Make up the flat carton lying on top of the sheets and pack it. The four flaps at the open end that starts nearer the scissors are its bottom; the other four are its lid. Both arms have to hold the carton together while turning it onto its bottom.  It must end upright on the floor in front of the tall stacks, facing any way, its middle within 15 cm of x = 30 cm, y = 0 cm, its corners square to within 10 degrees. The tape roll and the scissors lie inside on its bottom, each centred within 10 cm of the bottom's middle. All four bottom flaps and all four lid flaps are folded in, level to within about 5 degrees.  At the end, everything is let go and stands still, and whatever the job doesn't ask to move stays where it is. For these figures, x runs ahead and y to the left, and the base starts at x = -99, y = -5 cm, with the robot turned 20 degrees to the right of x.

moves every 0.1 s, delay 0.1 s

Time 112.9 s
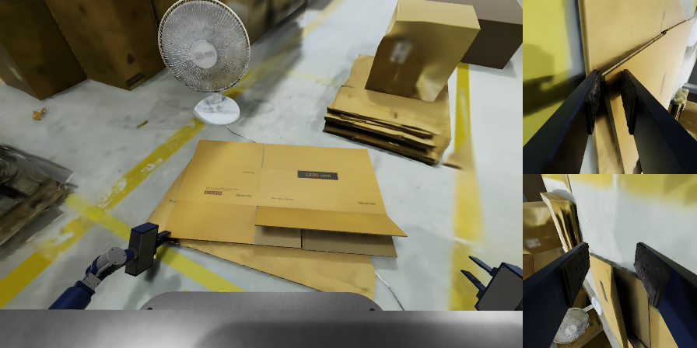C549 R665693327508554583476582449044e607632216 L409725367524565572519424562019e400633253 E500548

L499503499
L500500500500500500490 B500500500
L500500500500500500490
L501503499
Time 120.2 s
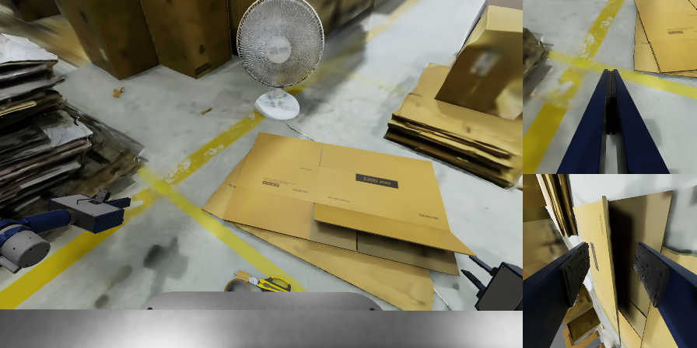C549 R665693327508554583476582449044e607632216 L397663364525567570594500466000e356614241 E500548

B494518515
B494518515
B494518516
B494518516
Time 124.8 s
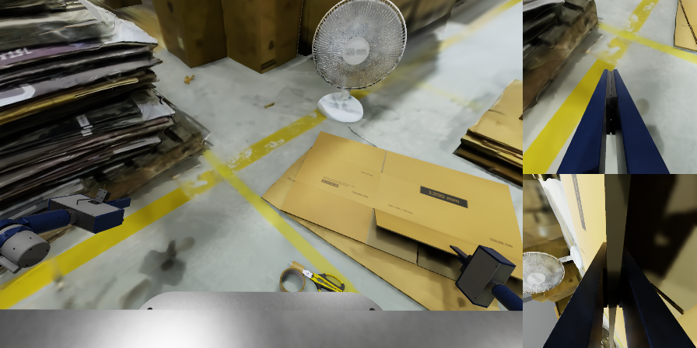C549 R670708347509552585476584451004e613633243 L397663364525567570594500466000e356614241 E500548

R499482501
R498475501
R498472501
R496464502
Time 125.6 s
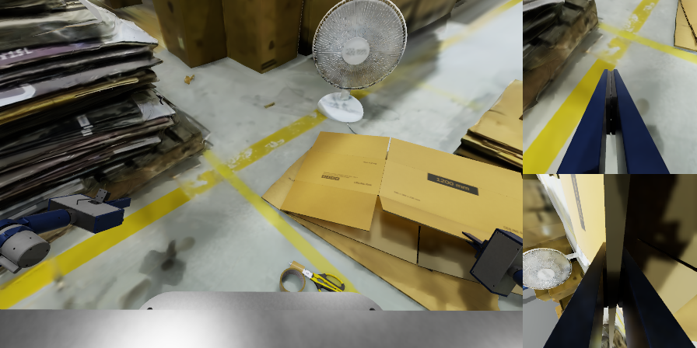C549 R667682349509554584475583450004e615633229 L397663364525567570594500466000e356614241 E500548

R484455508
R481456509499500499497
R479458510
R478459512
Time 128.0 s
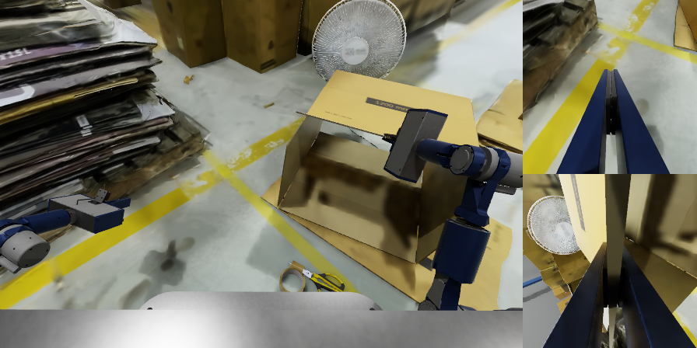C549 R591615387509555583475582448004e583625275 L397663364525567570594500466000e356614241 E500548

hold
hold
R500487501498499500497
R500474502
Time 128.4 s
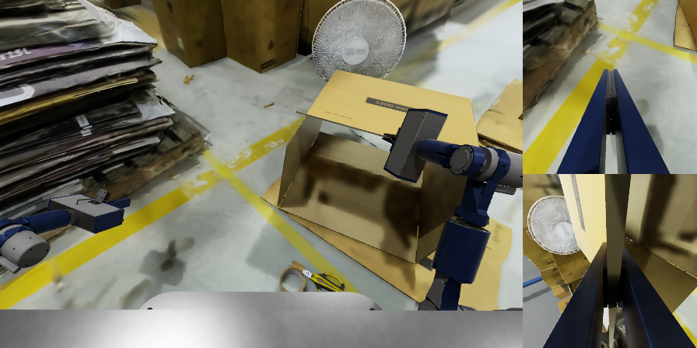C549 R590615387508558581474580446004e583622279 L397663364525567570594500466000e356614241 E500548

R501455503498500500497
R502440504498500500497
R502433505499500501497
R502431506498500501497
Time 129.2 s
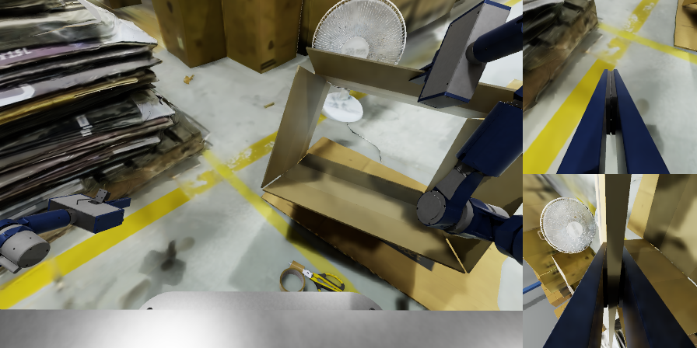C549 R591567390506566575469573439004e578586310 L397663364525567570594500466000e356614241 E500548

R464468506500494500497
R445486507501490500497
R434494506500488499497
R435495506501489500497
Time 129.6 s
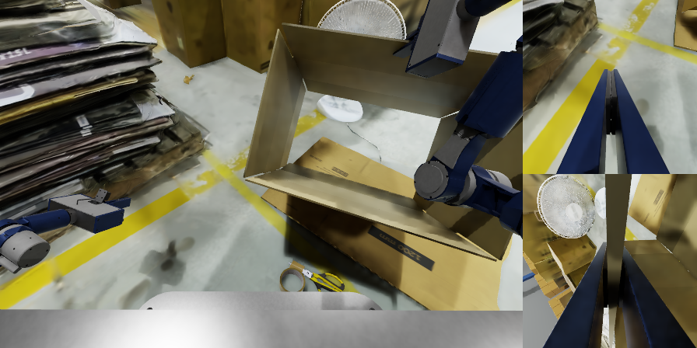C549 R570558393497566575477572435004e571574312 L397663364525567570594500466000e356614241 E500548

R433497507501489500497
R433497507501488499497
R433497506501488499497
R434497506501489500497
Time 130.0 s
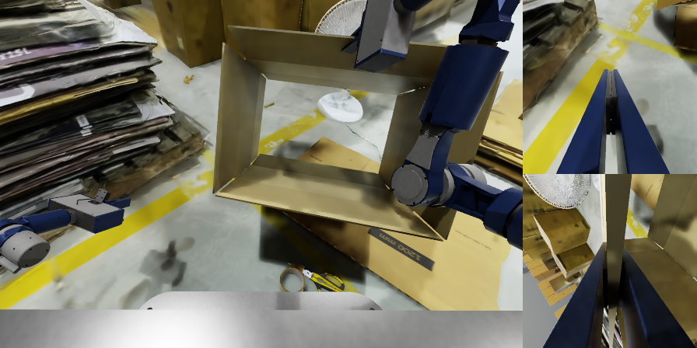C549 R546558396486566574486573433004e561571309 L397663364525567570594500466000e356614241 E500548

R434497506500489500497
R436497505500489499497
R452497504501491499497
R465497504501494500497
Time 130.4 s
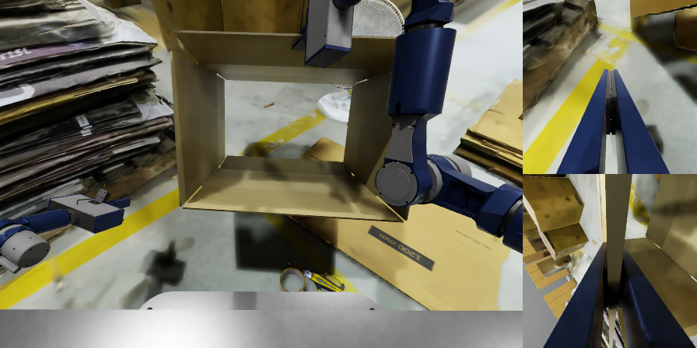C549 R519558398475566570496572431004e552565306 L397663364525567570594500466000e356614241 E500548

R483497502501497500497
R495498501
R500498501
R500498501
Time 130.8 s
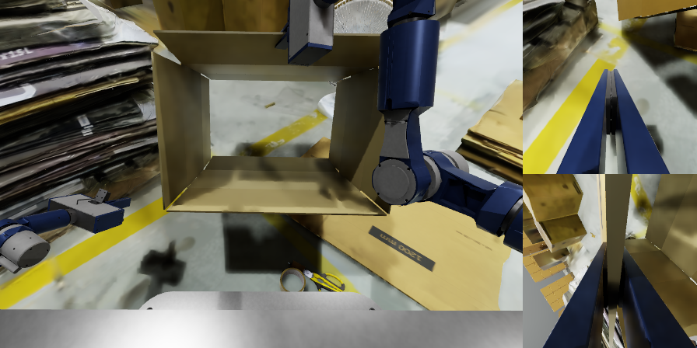C549 R512557398472566570499572431004e550563305 L397663364525567570594500466000e356614241 E500548

R500498501
hold
hold
hold
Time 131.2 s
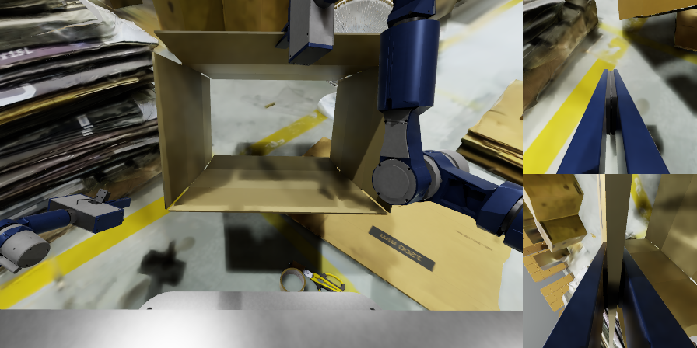C549 R512557399472566570500573431004e551563304 L397663364525567570594500466000e356614240 E500548

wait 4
B496499500
B491496500
B487494500
B484492500
B483491500
B484491500
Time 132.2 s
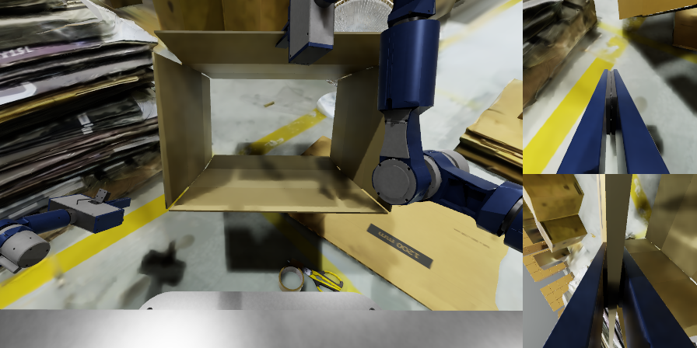C549 R512557399472566570500573431004e550563305 L397663364525567570594500466000e356614241 E500548

B484491500
B484490500
B484490500
B484490500
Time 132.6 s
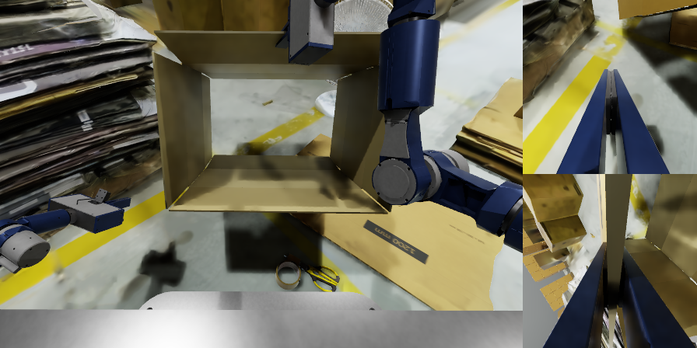C549 R512557399472566570500573431004e550563305 L397663364525567570594500466000e356614241 E500548

B484490500
B484491500
B484491500
B483491500
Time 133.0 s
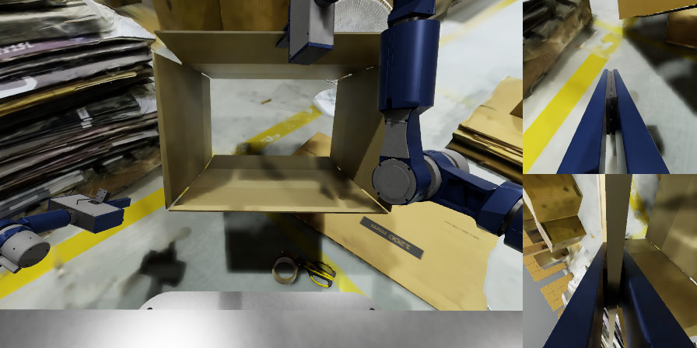C549 R512557399472566570500573431004e550563305 L397663364525567570594500466000e356614241 E500548

B483490500
B483490500
B484490500
B484490500
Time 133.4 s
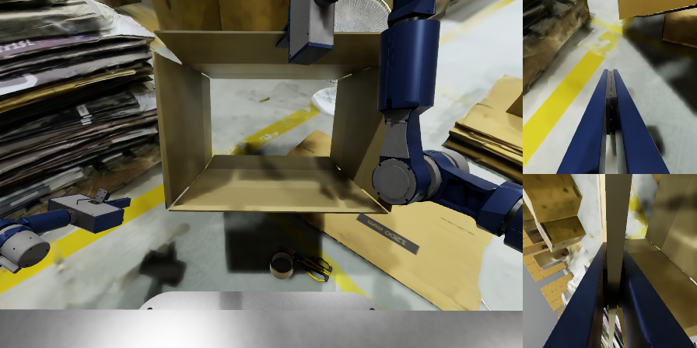C549 R512557399472566570500573431004e550563305 L397663364525567570594500466000e356614241 E500548

B484490500
B484490500
B484490500
B484490500
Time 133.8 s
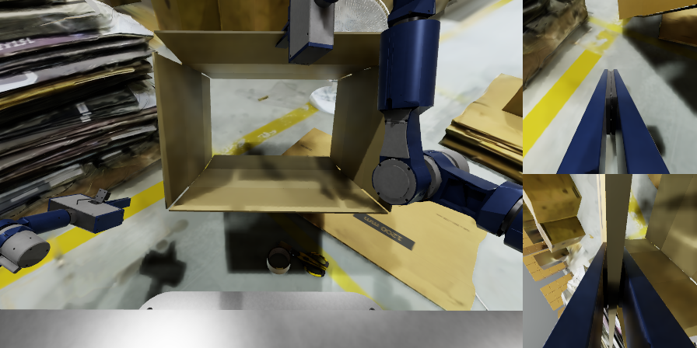C549 R512557399472566570500573431004e550563305 L397663364525567570594500466000e356614241 E500548

B484491500
B484491500
B484491500
B483490500
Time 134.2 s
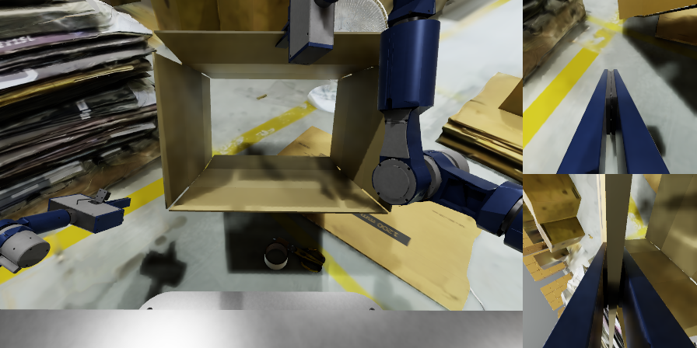C549 R512557399472566570500573431004e550563305 L397663364525567570594500466000e356614241 E500548

B483490500
B483490500
B484490500
B485492506
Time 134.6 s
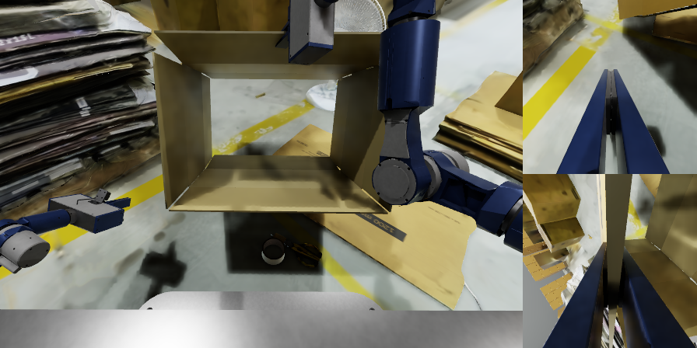C549 R512557399472566570500573431004e550563305 L397663364525567570594500466000e356614241 E500548

B487494511
B488496516
B489498519
B489498520
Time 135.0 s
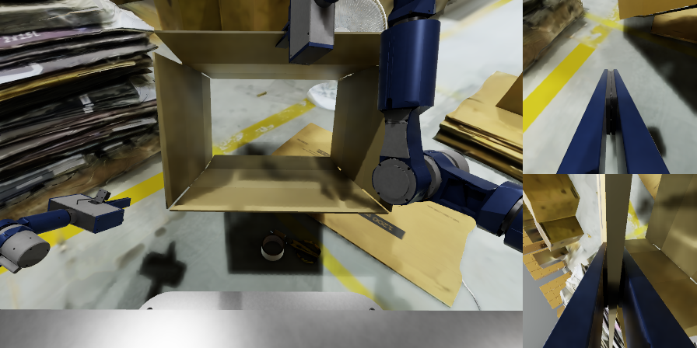C549 R512557399472566570499573431004e550563305 L397663364525567570594500466000e356614241 E500548

B489499520
B489499520
B489499520
B489499520
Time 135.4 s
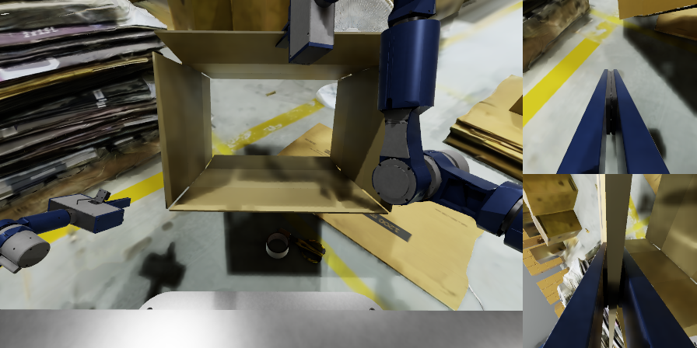C549 R512557399472566570499573431004e550563305 L397663364525567570594500466000e356614241 E500548

B489499520
B489499521
B489499521
B489499521
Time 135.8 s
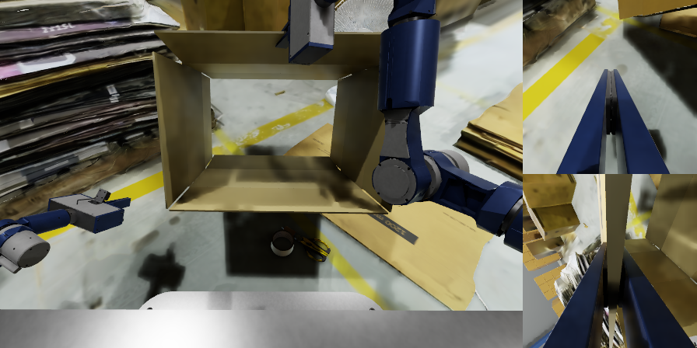C549 R512557399472566570499573431004e550563305 L397663364525567570594500466000e356614241 E500548

B489499520
B489499520
B489499520
B489499520
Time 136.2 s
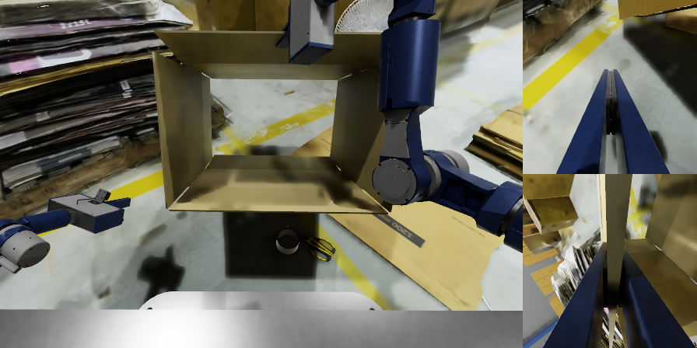C549 R512557399472566570499573431004e550563305 L397663364525567570594500466000e356614241 E500548

B489499520
B489499521
B489499521
B489499521
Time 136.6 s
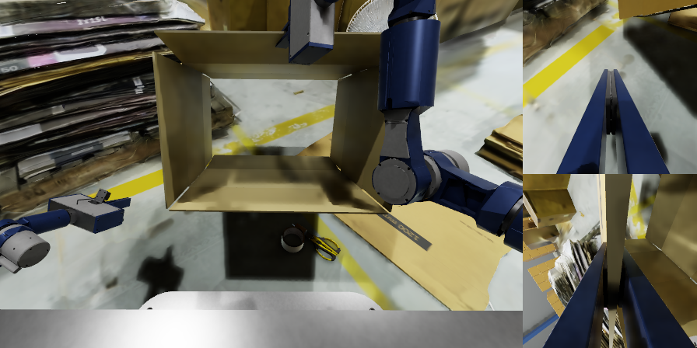C549 R512557399472566570499573431004e550563305 L397663364525567570594500466000e356614241 E500548

B489499521
B489499520
B489499520
B489499520
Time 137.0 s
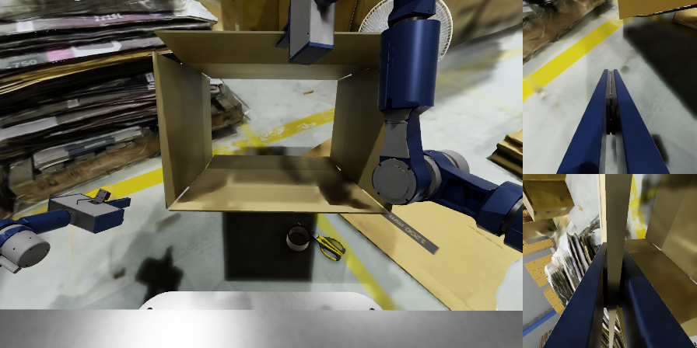C549 R512557399472566570499573431004e550563305 L397663364525567570594500466000e356614241 E500548

B489499520
B489499520
B489499520
B489499520
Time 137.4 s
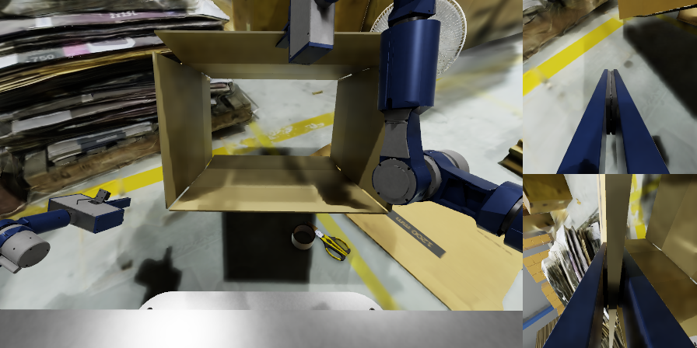C549 R512557399472566570499573431004e550563305 L397663364525567570594500466000e356614241 E500548

B489499521
B489499521
B489499520
B489499520
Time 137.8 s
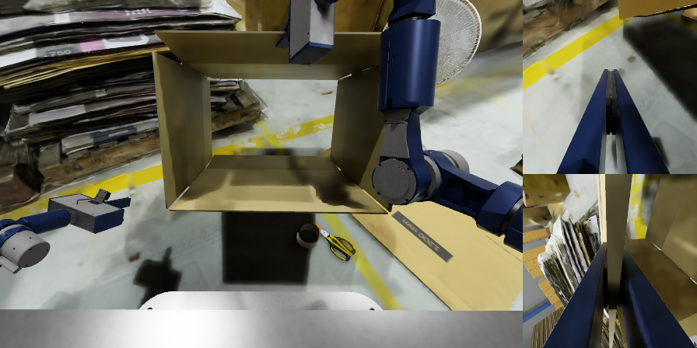C549 R512557399472566570499573431004e550563305 L397663364525567570594500466000e356614241 E500548

B489499520
B489499520
B489499521
B489499521
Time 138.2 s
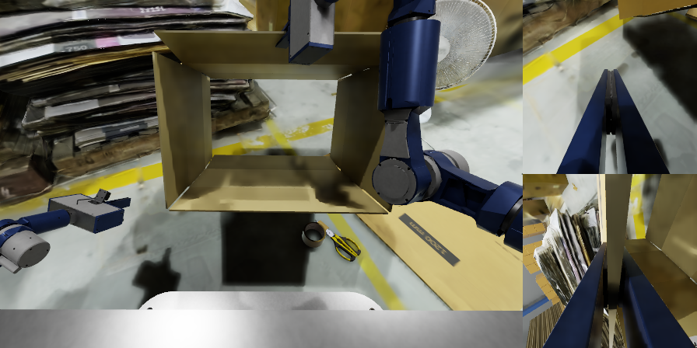C549 R512557399472566570499573431004e550563305 L397663364525567570594500466000e356614241 E500548

B489498521
B489498521
B489498520
B489498520
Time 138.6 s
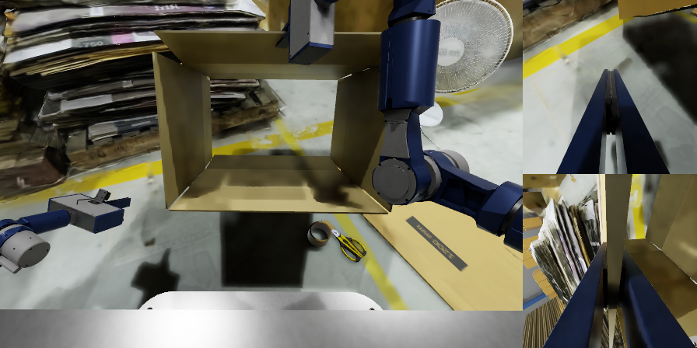C549 R512557399472566570499573431004e550563305 L397663364525567570594500466000e356614241 E500548

B489498520
B489498520
B489498520
B490498520
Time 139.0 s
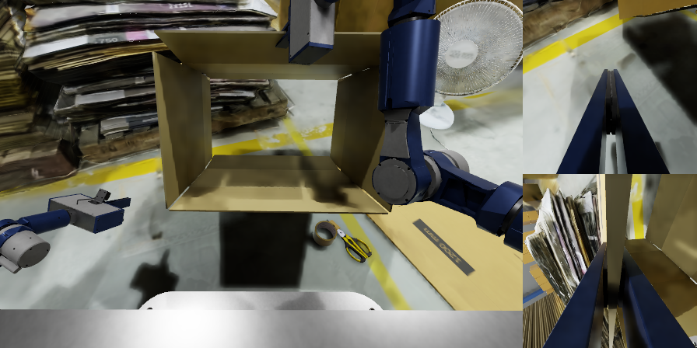C549 R512557399472566570499573431004e550563305 L397663364525567570594500466000e356614241 E500548

B490498520
B490498521
B489498521
B489498521
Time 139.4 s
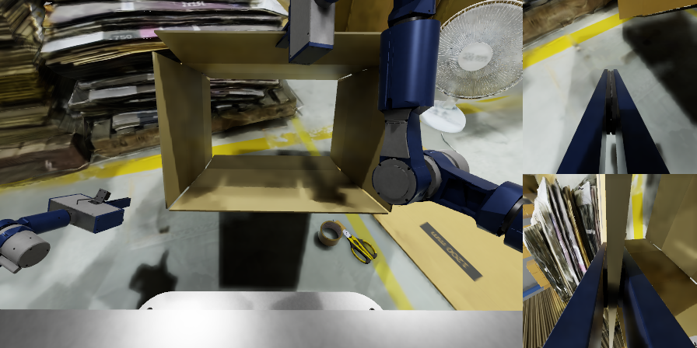C549 R512557399472566570499573431004e550563305 L397663364525567570594500466000e356614241 E500548

B489498520
B489498520
B489498520
B489498520
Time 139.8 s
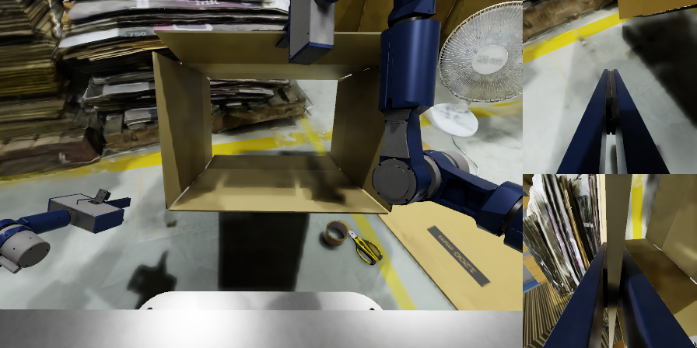C549 R512557399472566570499573431004e550563305 L397663364525567570594500466000e356614241 E500548

B489498520
B489498520
B489498521
B489498521
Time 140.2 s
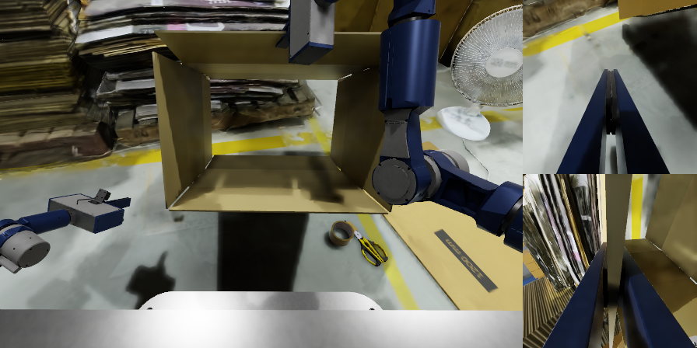C549 R512557399472566570499573431004e550563305 L397663364525567570594500466000e356614241 E500548

B489498521
B489498520
B489498520
B489498520
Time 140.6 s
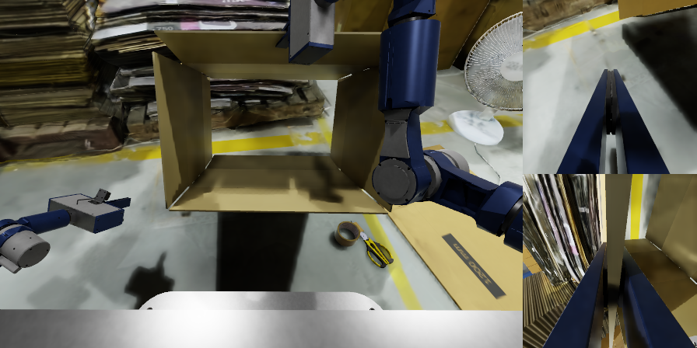C549 R512557399472566570499573431004e550563305 L397663364525567570594500466000e356614241 E500548

B489498520
B489498520
B489498521
B489498520
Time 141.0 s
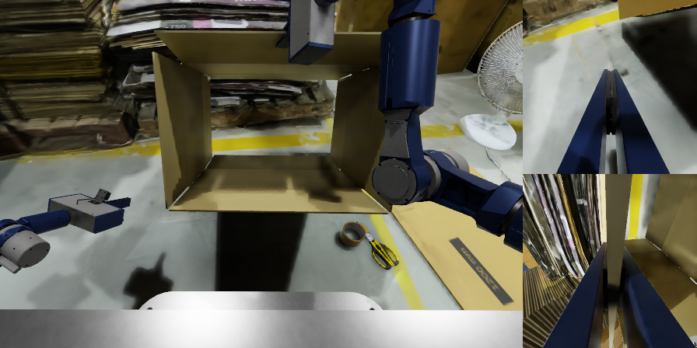C549 R512557399472566570499573431004e550563305 L397663364525567570594500466000e356614241 E500548

B489498521
B489498520
B489498520
B489498520
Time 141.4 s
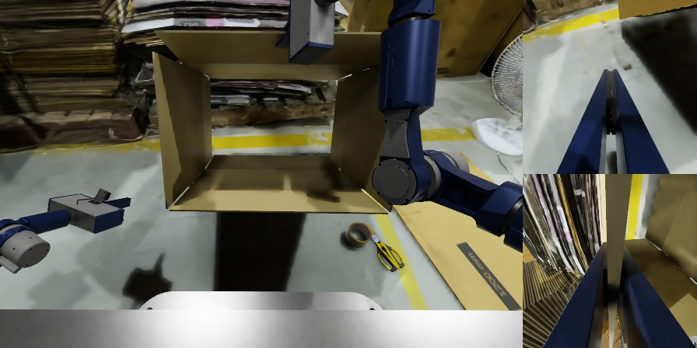C549 R512557399472566570499573431004e550563305 L397663364525567570594500466000e356614241 E500548

B489498520
B489498521
B489498521
B489498521
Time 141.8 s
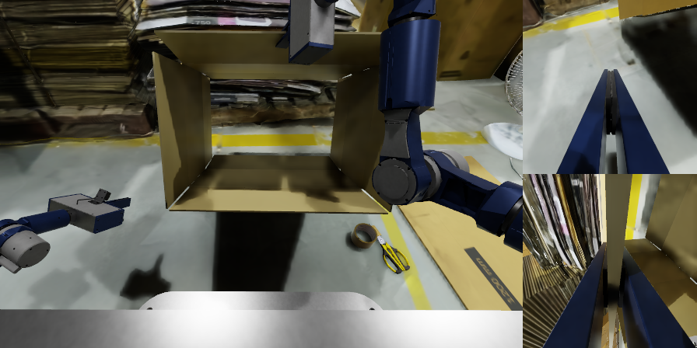C549 R512557399472566570499573431004e550563305 L397663364525567570594500466000e356614241 E500548

B489498520
B489498520
B489498520
B492499515
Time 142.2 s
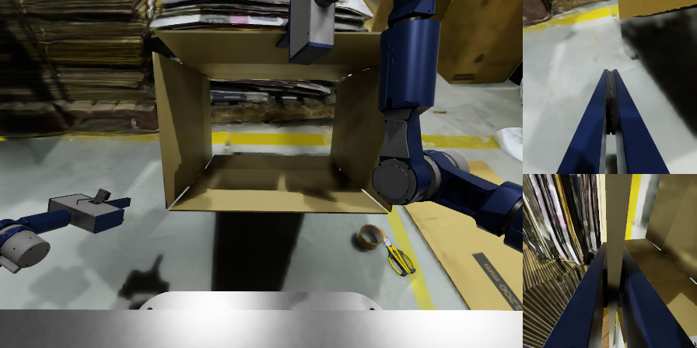C549 R512557399472566570499573431004e550563305 L397663364525567570594500466000e356614241 E500548

B495499509
hold
hold
hold
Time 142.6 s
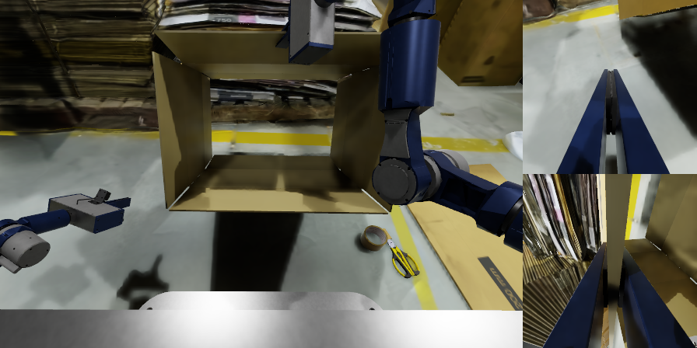C549 R512557399472566570499573431004e550563305 L397663364525567570594500466000e356614241 E500548

hold
hold
R500508510
R500514521
R500524534
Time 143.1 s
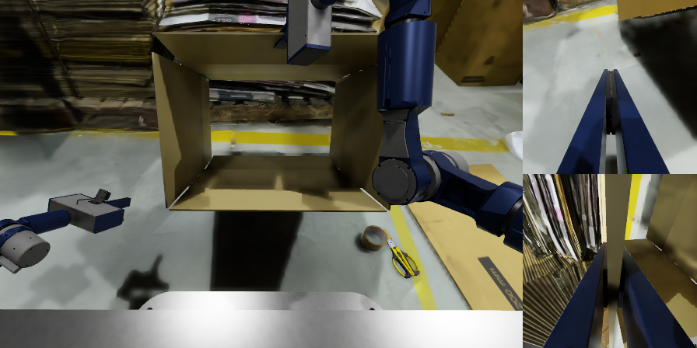C549 R511559401472566570500573432004e551562305 L397663364525567570594500466000e356614241 E500548

R501531545
R500533541
R500531535
R500528508499499500497
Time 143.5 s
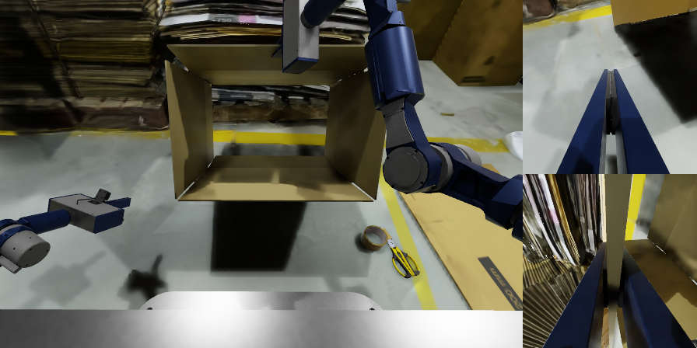C549 R511574419472566570501573432004e554563307 L397663364525567570594500466000e356614241 E500548

R500525482498499500497
R500525464497500500497
R499526454497500500497
R499529447496500500497
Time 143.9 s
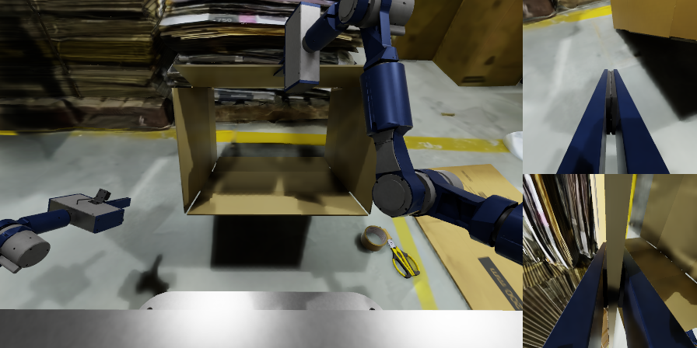C549 R512582410472567568500571430004e553574304 L397663364525567570594500466000e356614241 E500548

R499531442496500500497
R499533443496500500497
R499535445496500500497
R499534453496500500497
